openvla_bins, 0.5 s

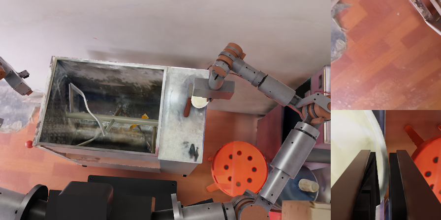R 178 -49 1253, 1 29 96, 99 10 -4, 5. L -603 -103 1319, 0 28 96, 68 70 -20, 72. Camera 1265, 0 -28 -96

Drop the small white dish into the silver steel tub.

49 106 79 128 128 127 0 128 128 128 128 128 128 255
